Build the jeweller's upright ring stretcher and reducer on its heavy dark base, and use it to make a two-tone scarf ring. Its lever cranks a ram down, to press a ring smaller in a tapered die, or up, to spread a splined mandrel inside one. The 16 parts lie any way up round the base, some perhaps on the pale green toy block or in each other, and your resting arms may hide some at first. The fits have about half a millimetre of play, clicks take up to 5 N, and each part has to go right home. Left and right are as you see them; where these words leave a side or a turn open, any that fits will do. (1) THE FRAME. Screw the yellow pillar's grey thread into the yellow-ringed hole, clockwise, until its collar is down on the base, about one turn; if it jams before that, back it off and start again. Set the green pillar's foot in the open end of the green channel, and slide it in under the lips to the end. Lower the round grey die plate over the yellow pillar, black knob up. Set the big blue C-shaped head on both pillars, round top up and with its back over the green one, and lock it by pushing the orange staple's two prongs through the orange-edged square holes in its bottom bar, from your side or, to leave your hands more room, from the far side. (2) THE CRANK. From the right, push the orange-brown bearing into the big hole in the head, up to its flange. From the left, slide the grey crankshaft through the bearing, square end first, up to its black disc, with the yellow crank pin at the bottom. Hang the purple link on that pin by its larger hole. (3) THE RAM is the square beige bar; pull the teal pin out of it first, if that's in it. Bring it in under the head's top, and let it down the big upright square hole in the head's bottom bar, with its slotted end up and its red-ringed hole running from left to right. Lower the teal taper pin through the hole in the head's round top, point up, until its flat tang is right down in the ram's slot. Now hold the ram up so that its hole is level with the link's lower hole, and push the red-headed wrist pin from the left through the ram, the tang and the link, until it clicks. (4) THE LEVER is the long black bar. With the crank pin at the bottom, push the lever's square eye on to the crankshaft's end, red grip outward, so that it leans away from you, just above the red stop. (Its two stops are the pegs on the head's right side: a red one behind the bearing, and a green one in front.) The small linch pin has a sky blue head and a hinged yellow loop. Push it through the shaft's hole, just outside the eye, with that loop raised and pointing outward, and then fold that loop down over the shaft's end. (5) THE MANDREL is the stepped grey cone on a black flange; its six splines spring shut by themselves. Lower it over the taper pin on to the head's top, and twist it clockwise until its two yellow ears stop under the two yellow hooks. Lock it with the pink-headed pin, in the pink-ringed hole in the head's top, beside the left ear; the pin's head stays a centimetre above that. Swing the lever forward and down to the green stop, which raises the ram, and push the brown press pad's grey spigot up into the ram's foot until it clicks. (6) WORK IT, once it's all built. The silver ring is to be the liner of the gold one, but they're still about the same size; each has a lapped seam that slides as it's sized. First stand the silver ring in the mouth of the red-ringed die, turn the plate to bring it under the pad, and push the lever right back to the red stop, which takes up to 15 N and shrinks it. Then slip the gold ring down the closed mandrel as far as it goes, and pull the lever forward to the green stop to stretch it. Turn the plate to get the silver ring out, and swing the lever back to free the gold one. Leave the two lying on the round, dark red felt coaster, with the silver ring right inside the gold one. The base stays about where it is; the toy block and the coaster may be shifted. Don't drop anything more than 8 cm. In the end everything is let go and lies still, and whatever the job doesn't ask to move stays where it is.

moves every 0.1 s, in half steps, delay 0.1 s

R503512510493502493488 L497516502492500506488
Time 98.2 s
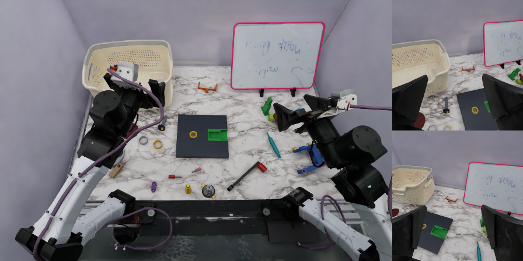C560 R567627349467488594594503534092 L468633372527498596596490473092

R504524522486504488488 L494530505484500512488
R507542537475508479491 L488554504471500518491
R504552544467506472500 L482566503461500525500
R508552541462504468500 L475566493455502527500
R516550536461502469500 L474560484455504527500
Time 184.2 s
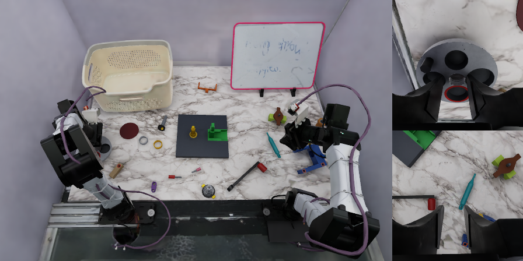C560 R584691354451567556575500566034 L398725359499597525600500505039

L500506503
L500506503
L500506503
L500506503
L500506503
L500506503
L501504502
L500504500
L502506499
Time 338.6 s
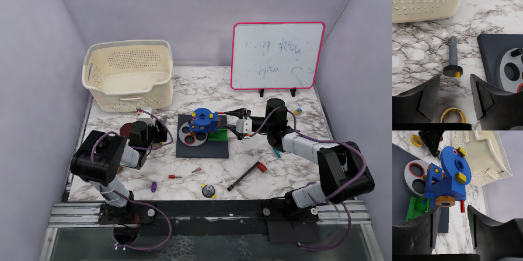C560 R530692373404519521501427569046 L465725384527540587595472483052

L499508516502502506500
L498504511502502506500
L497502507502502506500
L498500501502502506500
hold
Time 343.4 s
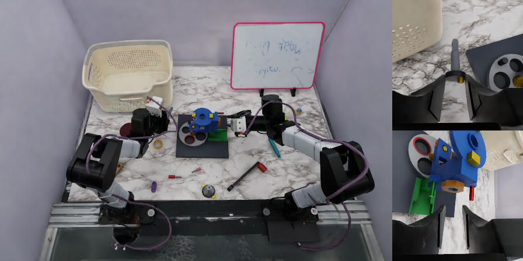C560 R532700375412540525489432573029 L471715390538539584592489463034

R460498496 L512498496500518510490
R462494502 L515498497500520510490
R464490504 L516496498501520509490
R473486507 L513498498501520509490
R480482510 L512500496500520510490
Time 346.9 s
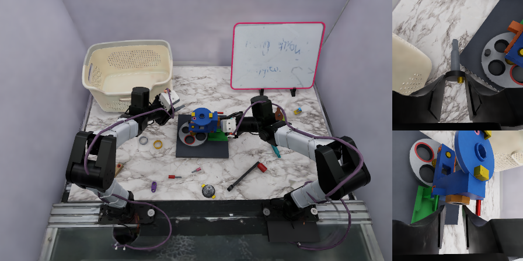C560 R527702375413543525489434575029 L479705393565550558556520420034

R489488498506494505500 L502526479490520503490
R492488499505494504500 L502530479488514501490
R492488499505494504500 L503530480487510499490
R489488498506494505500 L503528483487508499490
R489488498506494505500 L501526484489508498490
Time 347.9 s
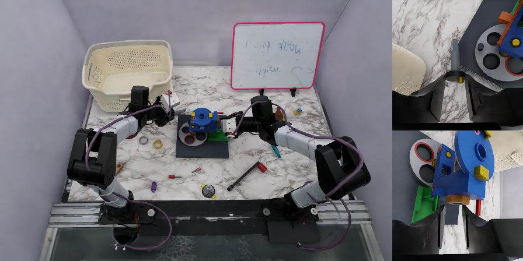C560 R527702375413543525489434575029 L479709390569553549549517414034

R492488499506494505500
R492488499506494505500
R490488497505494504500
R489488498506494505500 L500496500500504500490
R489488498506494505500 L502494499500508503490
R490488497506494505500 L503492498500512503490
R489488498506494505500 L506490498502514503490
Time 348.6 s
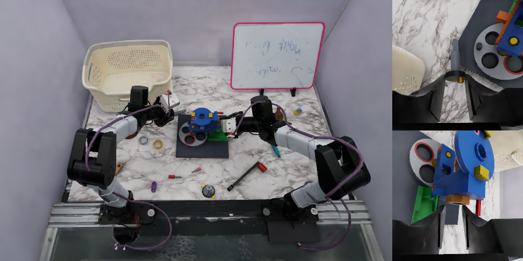C560 R527702375413543525489434575029 L479708390570553548546517413034

R489488498506494505500 L506494495501514502490
R492488499506494505500 L504498492500514503490
R490488497505494504500 L504496492500514503490
R489488498506494505500 L505494494500516503490
R489488498506494505500 L507492493498516501490
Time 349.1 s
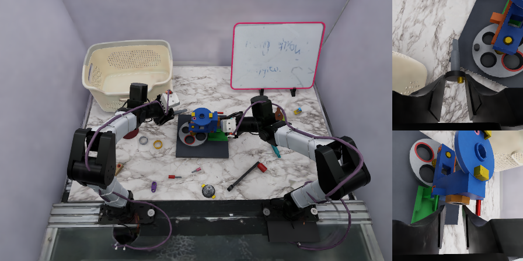C560 R527702375413543525489434575029 L480706390573554543539519410034

R490488497506494505500 L507494490498516501490
R489488498506494505500 L506496488497516500490
R489488498506494505500 L508496487497516500490
R492488499506494505500 L506496488497518500490
R490488500506494505500 L507494490498518501490
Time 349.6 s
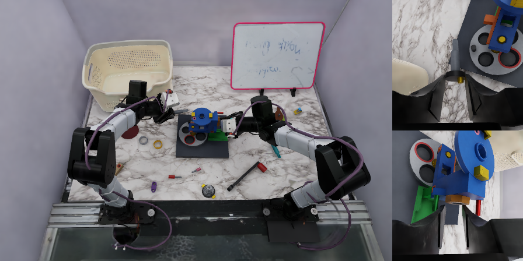C560 R527702375413543525489434575029 L480704389576554537531520407034

R489488498506494505500 L508496487497518500490
R489488498506494505500 L510496483496516498490
R490488497506494505500 L510498480495516496490
R492488499506494505500 L510498480494516495490
R490488500506494505500 L509496481494516495490
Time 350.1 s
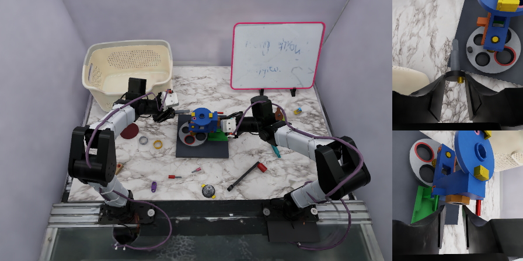C560 R527702375413543525489434575029 L481702388579553531523521405034

R490488500506494505500 L509494481495516494490
R489488498506494505500 L510494480495518494490
R492488499506494505500 L510494480494518495490
R492488499506494505500 L512498479493516493490
R490488500505494504500 L511500477491516491490
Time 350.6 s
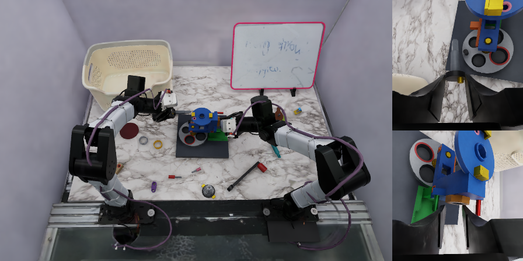C560 R527702375413543525489434575029 L482700387582551524516521403034

R489488498505494504500 L513502473490514490490
R490488500506494505500 L511502475487514489490
R489488498506494505500 L513500476489514488490
R489488498506494505500 L513498476489514488490
R490488500506494505500 L513500473488514487490
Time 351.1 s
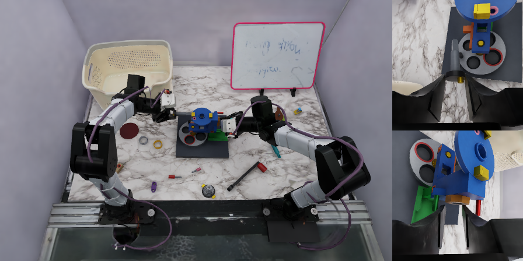C560 R527702375413543525489434575029 L483700384586548518510518402034

R492488499506494505500 L513500473486514488490
R492488499506494505500 L515498470486514483490
R490488497506494505500 L517498468482514478490
R489488498506494505500 L518498463480516475490
R490488500506494505500 L518498463477516475490
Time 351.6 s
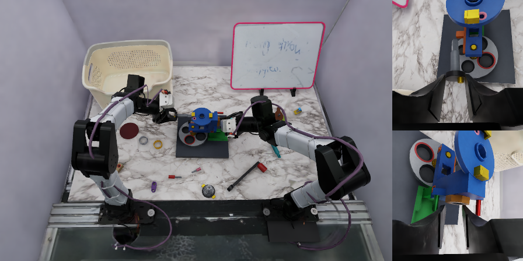C560 R527702375413543525489434575029 L485699382590542510505513401034

R492488499506494505500 L532494459475518471490
R490488497506494505500 L544488459475516469490
R489488498506494505500 L547484459477516468490
R490488500506494505500 L549486465480512475490
R492488499506494505500 L547496469482510481490
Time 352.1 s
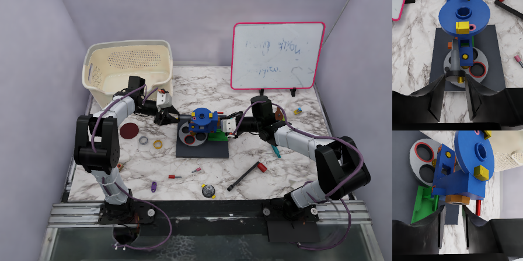C560 R527702375413543525489434575029 L488697379595530501500506400034

R489488498506494505500 L542504472482506488490
R489488498506494505500 L531510471483504493490
R489488498506494505500 L526510474484504494490
R492488499506494505500 L526508474487504495490
R492488499506494505500 L527508473487504495490
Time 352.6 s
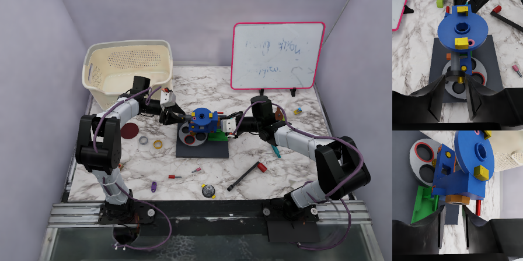C560 R527702375413543525489434575029 L493697379596527500498505400034

R489488498506494505500 L529510472487504495490
R489488498506494505500 L523510474488502497490
R490488500506494505500 L517508476489502498490
R492488499506494505500 L511506475489502498490
R490488497506494505500 L509506474489502498490
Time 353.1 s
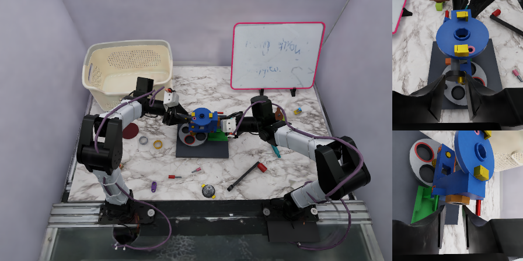C560 R527702375413543525489434575029 L496697379597526499498503400034

R489488498506494505500 L509506474489502498490
R490488497506494505500 L507508473490504500490
R490488497506494505500 L507504475492504499490
R489488498506494505500 L504496485
R490488500506494505500 L501496487
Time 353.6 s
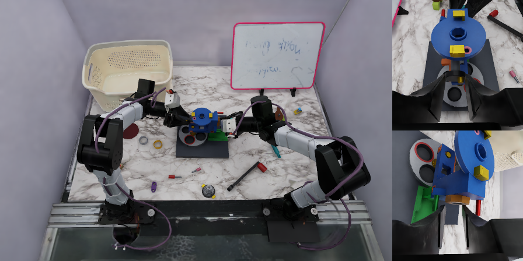C560 R527702375413543525489434575029 L497698377597526498497500400034

R489488498506494505500 L500496493
R490488497506494505500 L500498493
R490488497506494505500 L499500496
R490488500506494505500
R490488497506494505500
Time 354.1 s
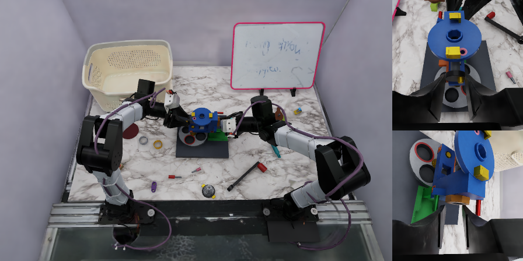C560 R527702375413543525489434575029 L497698376597525496497499400034

R490488497506494505500
R489488498506494505500
R489488498506494505500
R490488497506494505500
R490488500506494505500 L500500500
R492488499506494505500 L504500499
R490488497506494505500 L507500500
R490488497506494505500 L510500500
R490488497506494505500 L511500502
R492488499506494505500 L512498503
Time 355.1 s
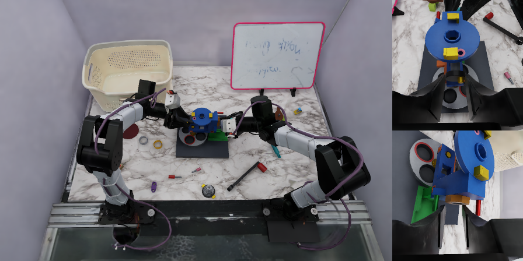C560 R527702375413543525489434575029 L498698375597525495496497400034

R489488498506494505500 L509498506
R489488498506494505500 L512498506
R489488498506494505500 L513498505
R490488497506494505500 L512498503
R492488499506494505500 L510498503
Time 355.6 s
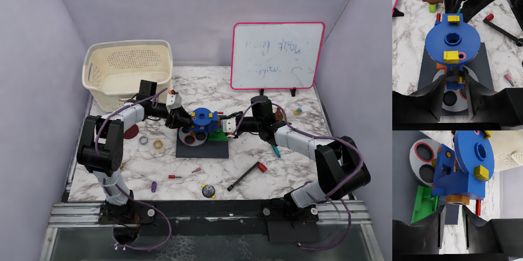C560 R527702375413543526489434575029 L499698375597524496496498400034

R490488497505494504500 L507498503
R489488498506494505500 L507498503
R490488497506494505500 L506498501
R490488497506494505500 L506498501
R490488497506494505500
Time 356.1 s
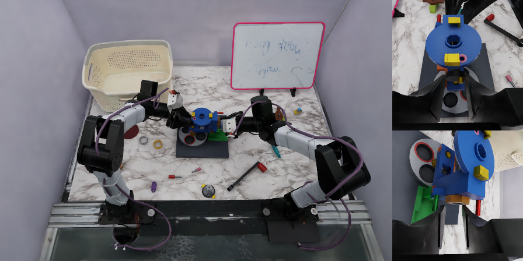C560 R527701375413543526489434575029 L500698375597525496496499400034

R490488497505494504500
R489488498506494505500
R492488499506494505500
R490488497506494505500
R490488497506494505500
R490488497505494504500
R490488497506494505500 L506500501
R490488497506494505500 L511500502
R490488497506494505500 L516500501
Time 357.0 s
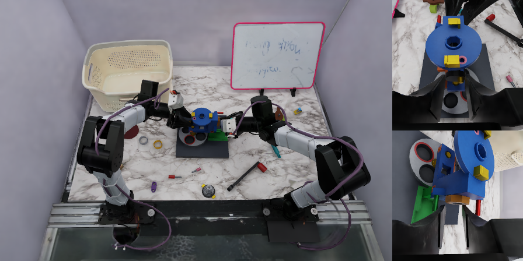C560 R527701375413543526489434575029 L501698375597525496497499400034

R490488497506494505500 L520500500
R490488497505494504500 L516500501
R490488497506494505500 L516500501
R490488497506494505500 L516498501
R490488497505494504500 L513500501
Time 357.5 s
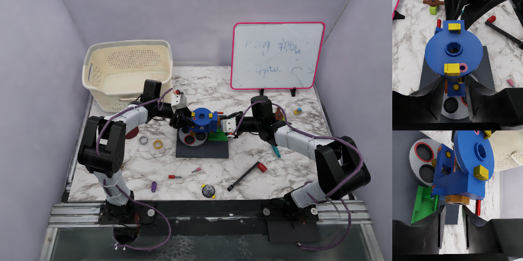C560 R527701375413543526489434575029 L503698375597525497497499400034

R490488497505494504500 L508500501
R490488497506494505500 L506500501
R490488497506494505500 L506500501
R490488497506494505500 L506500501
R490488497505494504500 L506500501
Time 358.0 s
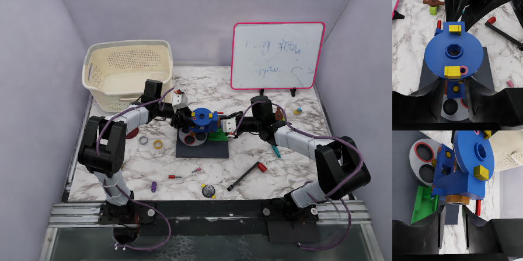C560 R527701375413543526489434575029 L504698375597525497497498400034

R490488497505494504500 L506500501
R490488497505494504500 L506500501
R490488497506494505500 L504500502
R490488497505494504500 L504500502
R490488497505494504500 L504500502
R490488497506494505500 L504498502
R490488497506494505500 L504498502
R490488497506494505500 L504498502
R490488497506494505500 L504498502503502500519
R490488497506494505500 L504498502503502500519
R490488497506494505500 L504498502503502500518
R490488497506494505500 L498498504
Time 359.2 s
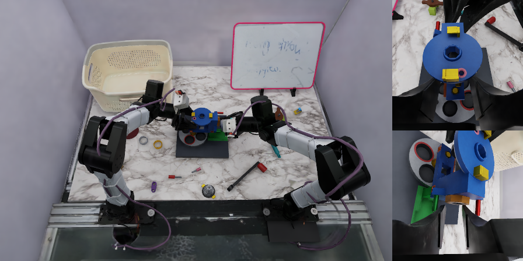C560 R527702375414543526489434575029 L505698375597526496497498400052

R490488497506494505500 L496498505
R490488497506494505500 L496498505
R490488497505494504500 L496498505
R490488497505494504500 L496498505
R490488497506494505500 L496498505
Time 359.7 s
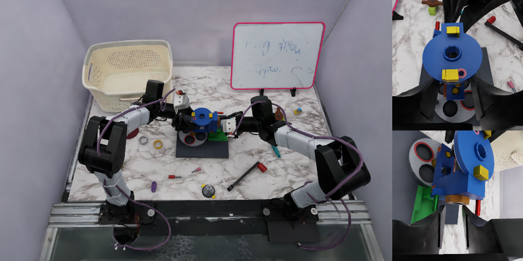C560 R527701375414543526489434575028 L505698375597526496496499400052

R490488497506494505500 L496498505
R490488497505494504500 L498498504
R490488497505494504500 L498498504
R490488497505494504500 L498498504
R490488497505494504500 L498498504
R490488497505494504500
R490488497505494504500
R490488497505494504500
R490488497505494504500
R490488497505494504500
R490488497505494504500
R490488497505494504500 L486496500
R490488497506494505500 L474494504
R490488497505494504500 L465490503
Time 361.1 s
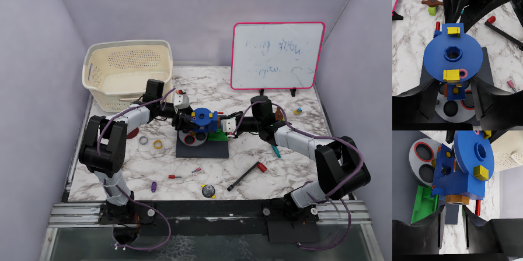C560 R527701375414543526489434575028 L504696376597525496495501400052

R490488497505494504500 L467500499496498501500
R490488497505494504500 L468506493492496503500
R490488497505494504500 L469514488489496505500
R490488497505494504500 L467516489487494507500
R490488497505494504500 L465514488486494508500
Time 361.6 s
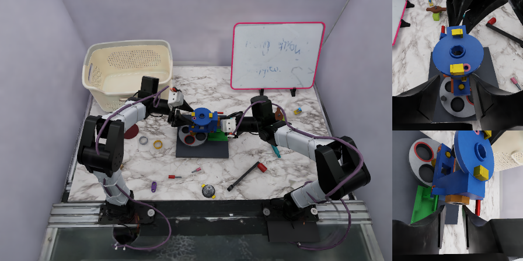C560 R527701375414543526489434575028 L501694377597522495494505400052

R490488497505494504500 L466514487486494508500
R490488497505494504500 L468514486486494508500
R490488497505494504500 L474518484486496508500
R490488497505494504500 L478520484484496509500
R490488497505494504500 L483520483484496509500
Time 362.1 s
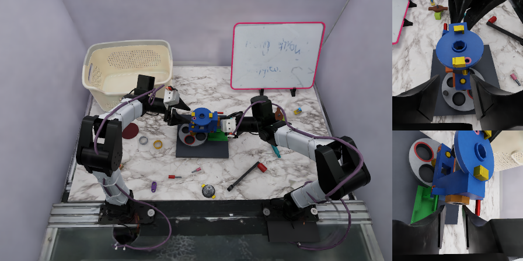C560 R527701375414543526489434574028 L498692378597523496494506400052

R490488497505494504500 L486522483483494507500
R490488497505494504500 L484526482483494507500
R490488497505494504500 L486526483483494507500
R490488497505494504500 L486526483483494507500
R490488497505494504500 L488524484485494506500
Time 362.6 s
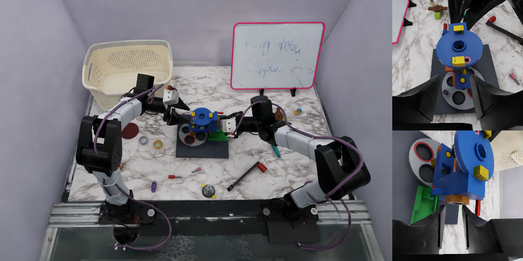C560 R527701375414543526489434574028 L497692378597523496495504400052

R490488497505494504500 L492522486489496505500
R490488497505494504500 L494516492492496506500
R490488497505494504500 L496504498
R490488497505494504500
R490488497505494504500 L500496503
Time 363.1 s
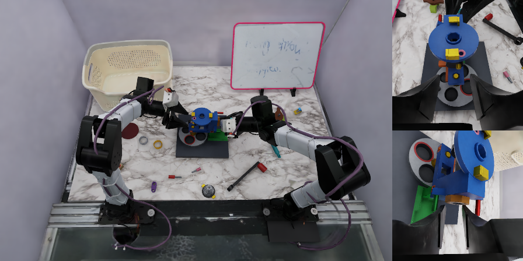C560 R527701375414543526489434574028 L496696376597525496496498400052

R490488497505494504500 L500496503
R490488497505494504500 L500496503
R490488497505494504500
R490488497505494504500
R490488497505494504500 L499502498493498497460
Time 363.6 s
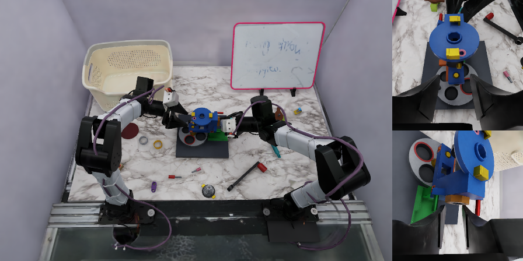C560 R527701375414543526489434574028 L496695376597526496497498400052

R490488497505494504500 L497504495485494496460
R490488497505494504500 L493508490471490494460
R490488497505494504500 L491510484461488494486
R490488497505494504500 L491508484454486491494
R490488497505494504500 L493504480452486488500
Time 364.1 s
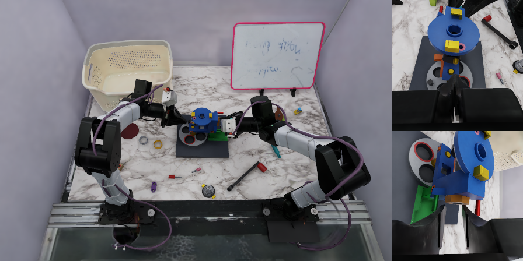C560 R527701375414543526489434574028 L494698374597525499504480402000

R490488497505494504500 L494500477451486486500
R490488497505494504500 L495494476451488483500
R490488497505494504500 L496488478451490483500
R490488497505494504500 L497488475451492483500
R490488497505494504500 L496486474451492483500
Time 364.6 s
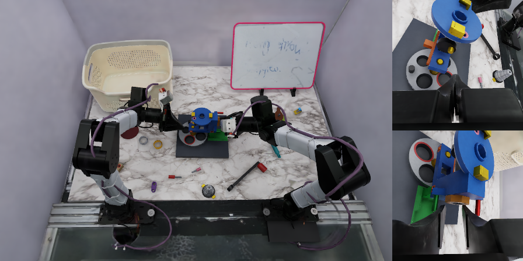C560 R527701375414543526489434574028 L492701370598522503514450415000

R490488497505494504500 L496488471450492482500
R490488497505494504500 L493486470450494482500
R490488497505494504500 L495484472451494483500
R490488497505494504500 L495482472451496483500
R490488497505494504500 L494482467451496483500
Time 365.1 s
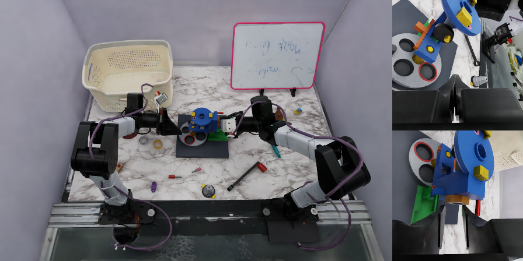C560 R527701375414543526489434574028 L490701365598517505517424438000

R490488497505494504500 L494482467451496483500
R490488497505494504500 L492480469451498483500
R490488497505494504500 L492478469451498483500
R490488497505494504500 L491478467451500483500
R490488497505494504500 L490480465452500485500
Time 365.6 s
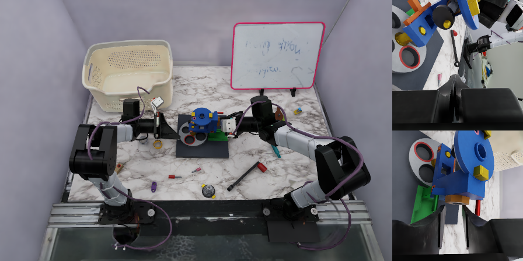C560 R527701375414543526489434574028 L488701359599512507514406468000

R490488497505494504500 L491478467452500485500
R490488497505494504500 L492480469452500485500
R490488497505494504500 L492482469451500486500
R490488497505494504500 L501486484453496489500
R490488497505494504500 L509492499455492493500
